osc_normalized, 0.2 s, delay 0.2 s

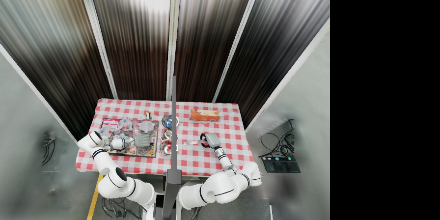R 415 -227 75, 7 74 -67, 89 26 37, 24, tips -22 99 110, -39 120 136, -35 88 77, -47 85 61, -66 89 51. L 375 177 61, 18 3 -98, 14 -99 0, 97, tips 9 74 136, 22 157 141, 29 86 94, 42 85 73, 60 88 60. Camera -195 20 1352, 56 2 -83, 7 -100 2

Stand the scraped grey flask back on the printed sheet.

[0.000, 0.000, 0.000, 0.000, 0.000, 0.000, 1.00, 0.000, 0.000, 0.000, 0.000, 0.000, 0.000, 0.000, 0.000, 0.000, 0.000, 0.000, 0.000, 0.000, 0.000, 0.000, -0.005, 0.002, 0.137, -0.001, 0.006, 0.008, -1.00, 0.000, 0.000, 0.000, 0.000, 0.000, 0.000, 0.000, 0.000, 0.000, 0.000, 0.000, 0.000, 0.000, 0.000, 0.000]
